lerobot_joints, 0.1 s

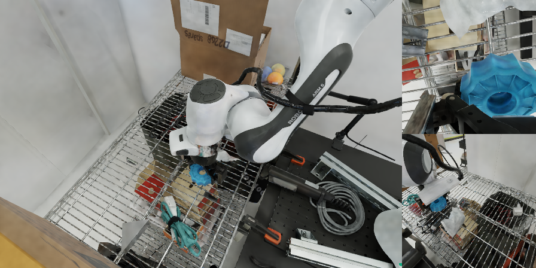R joints -38 44 41 -124 -56 148 -36, 528 81 58, 2 0 -100, -99 12 -2, 81. Camera 366 364 693, 31 -52 -79, -86 -51 0
{"j1.pos": -38.0, "j2.pos": 44.4, "j3.pos": 41.5, "j4.pos": -124.5, "j5.pos": -56.0, "j6.pos": 148.2, "j7.pos": -36.3, "grip.pos": 92}

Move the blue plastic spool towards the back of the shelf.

{"j1.pos": -38.6, "j2.pos": 44.0, "j3.pos": 42.6, "j4.pos": -124.5, "j5.pos": -54.4, "j6.pos": 146.4, "j7.pos": -37.3, "grip.pos": 47}
